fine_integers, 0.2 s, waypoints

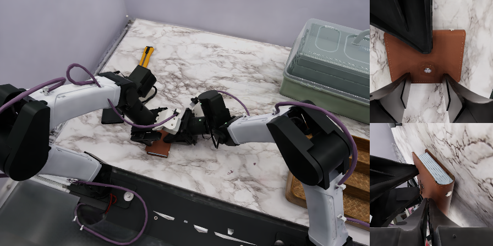R 208 168 31, -8 88 -48, 2 -48 -88, 0. L 194 212 39, 3 -48 -87, -100 -8 1, 45. Camera -119 0 714, 49 16 -85, 30 -95 -1
20771,16777,3104,-20656,-733,692,0,19403,21236,3886,20163,-18621,5127,4456

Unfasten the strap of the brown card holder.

20782,16539,2679,-20772,-627,696,0,19316,21150,3571,20054,-18494,5270,3354
